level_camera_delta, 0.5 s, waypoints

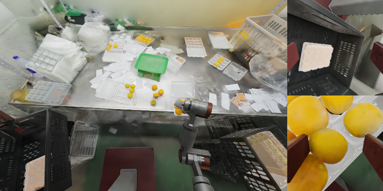R 321 685 220, 39 90 19, 70 -16 -70, 63. L -767 597 48, 51 70 -50, 49 -72 -50, 84. Camera 764, 0 89 46, 100 0 0

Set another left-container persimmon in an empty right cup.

R499450513500500500501 L500500500500500500499
